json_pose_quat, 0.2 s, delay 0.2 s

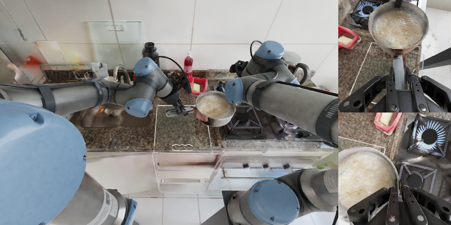R 451 -310 183, 21 6 -97, 26 -97 -1, 7. L 388 -68 178, 12 -51 -85, -97 -26 2, 33. Camera -112 -4 750, 65 1 -76, 1 -100 -1
{"right": {"position": [0.451, -0.310, 0.183], "rotation": [0.018, -0.985, -0.129, -0.111], "gripper": 0.007}, "left": {"position": [0.388, -0.068, 0.178], "rotation": [0.174, 0.765, -0.585, 0.209], "gripper": 0.033}}

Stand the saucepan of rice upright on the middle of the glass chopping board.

{"right": {"position": [0.449, -0.289, 0.168], "rotation": [0.019, -0.985, -0.129, -0.110], "gripper": 0.000}, "left": {"position": [0.386, -0.048, 0.164], "rotation": [0.176, 0.763, -0.585, 0.211], "gripper": 0.000}}
